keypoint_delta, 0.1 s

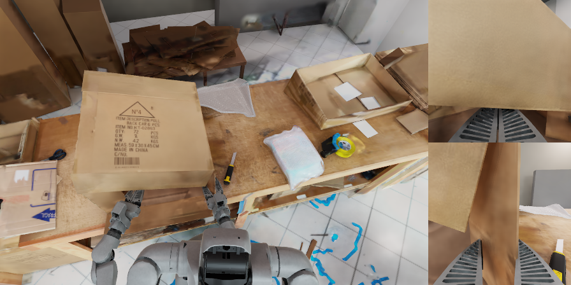R -8 1207 544, -31 21 93, 95 0 32, 59. L -323 1076 473, 29 7 96, 96 0 -29, 0. Camera 1309, 1 84 55, 100 -2 0

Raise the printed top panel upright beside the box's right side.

R500500500496500498504500501 L497453499507493497507493498
